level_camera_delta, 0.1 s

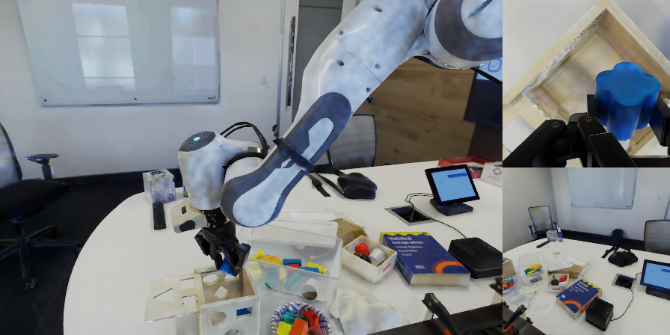R -46 476 586, 14 97 21, 87 -2 -49, 43. Camera 667, 1 35 94, 100 -2 0

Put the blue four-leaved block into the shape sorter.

R490547508501501502460
